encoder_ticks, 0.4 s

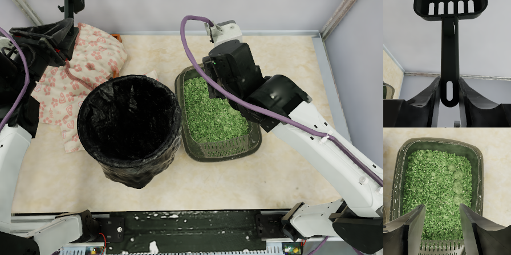R joints 41 91 94 -44 27 11, 368 -89 268, 79 10 -61, 22 -97 12, 44. L joints 9 77 65 11 24 -93, 447 271 370, 97 -26 -2, 3 4 100, 21. Camera 39 3 789, 35 -2 -94, -2 -100 1
2514,3086,3121,1547,2356,2177,44,2149,2928,2789,2178,2318,994,21

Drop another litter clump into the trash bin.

2449,3225,2965,1858,2503,2202,43,2149,2928,2789,2178,2318,994,0
